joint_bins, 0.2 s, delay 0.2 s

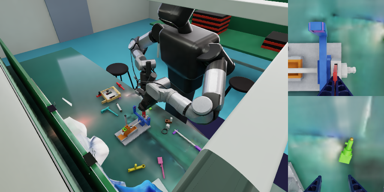R joints -26 -54 58 -140 -36 79 73, 180 -100 74, 10 18 -98, -99 -9 -12, 37. L joints -58 49 -65 -122 58 68 83, 282 9 130, 9 -41 -91, -98 -21 0, 4. Camera 644 618 871, -39 -65 -65, -86 51 0

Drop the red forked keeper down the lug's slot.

136 131 124 132 131 127 127 89 128 128 128 128 128 128 128 0
